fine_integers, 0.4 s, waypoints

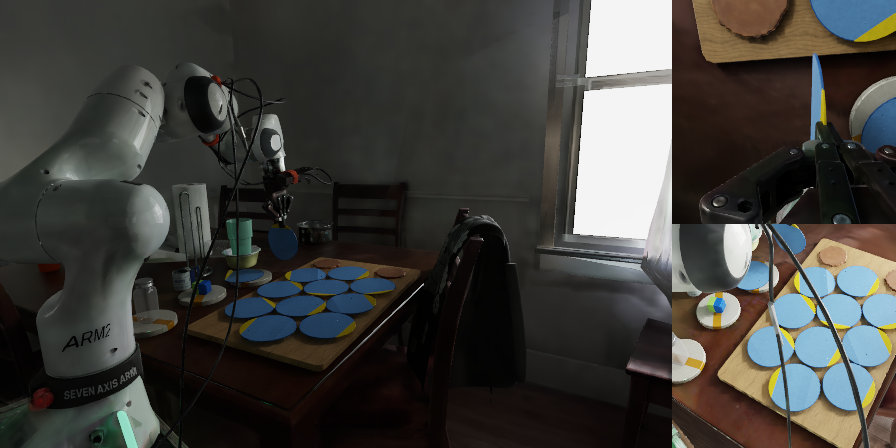R 665 423 164, 12 1 -99, -98 -18 -12, 2. Camera -123 -622 437, 69 69 -21, 70 -71 -4
66465,42268,16420,-23505,19547,-1328,196

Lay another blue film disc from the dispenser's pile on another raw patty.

70363,34758,16574,-14477,25109,-1021,0
